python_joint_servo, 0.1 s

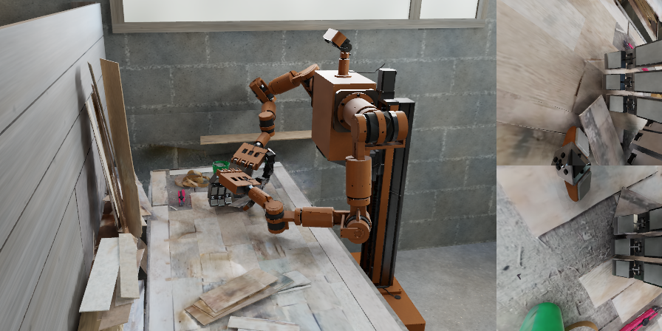R joints -36 46 -3 -119 -29 18 74, 329 -138 23, -13 -27 -95, -98 -14 17, 63, tips -132 -47 136, -163 -116 121, -143 -148 124, -120 -175 114. L joints -87 -84 -71 90 -107 -43 -68, 417 33 14, 2 2 -100, 97 -25 2, 59, tips -133 57 131, -155 125 127, -128 151 128, -101 174 117. Camera 564 1836 851, -10 -93 -34, -99 11 0
right.servo_j([-0.635, 0.809, -0.048, -2.071, -0.503, 0.321, 1.288])
right.gripper.move(0.063)
right.move_thumb(-0.132, -0.047, 0.136)
right.move_index(-0.163, -0.116, 0.121)
right.move_middle(-0.143, -0.148, 0.124)
right.move_ring(-0.120, -0.175, 0.114)
left.servo_j([-1.523, -1.474, -1.237, 1.567, -1.867, -0.750, -1.182])
left.gripper.move(0.059)
left.move_thumb(-0.133, 0.057, 0.131)
left.move_index(-0.155, 0.125, 0.127)
left.move_middle(-0.128, 0.151, 0.128)
left.move_ring(-0.101, 0.174, 0.117)

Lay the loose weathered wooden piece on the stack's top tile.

right.move_middle(-0.143, -0.149, 0.124)
left.servo_j([-1.528, -1.473, -1.234, 1.566, -1.855, -0.745, -1.191])
left.gripper.move(0.042)
left.move_index(-0.154, 0.124, 0.125)
left.move_middle(-0.110, 0.133, 0.127)
left.move_ring(-0.085, 0.157, 0.115)
